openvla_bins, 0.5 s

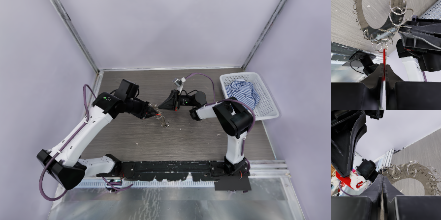R -24 -20 753, -98 -3 -21, -19 -31 93, 2. L -51 14 695, 50 13 86, 39 -92 -9, 3. Camera 856, -3 -49 -87

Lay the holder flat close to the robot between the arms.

128 128 128 129 128 128 0 129 128 128 128 128 128 0
